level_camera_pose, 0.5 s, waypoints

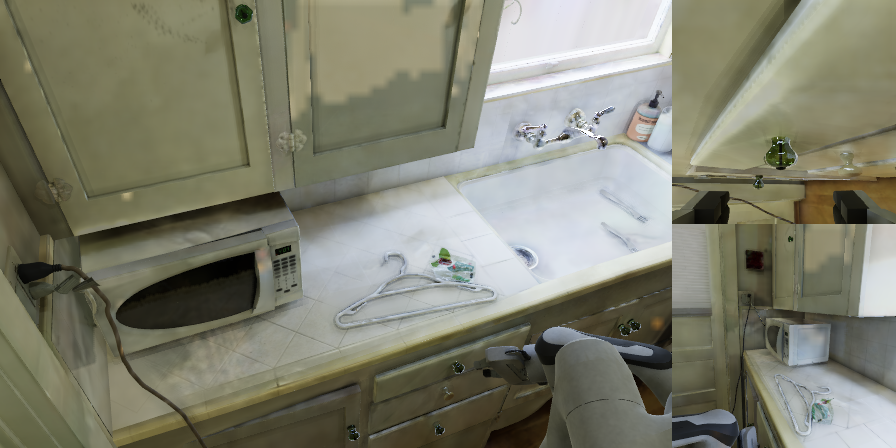R 373 1150 726, -85 49 18, 52 83 19, 56. Camera 1033, 0 67 74, 100 0 0
R593788431415549518552583519056

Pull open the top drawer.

R583793435415550518553583520048
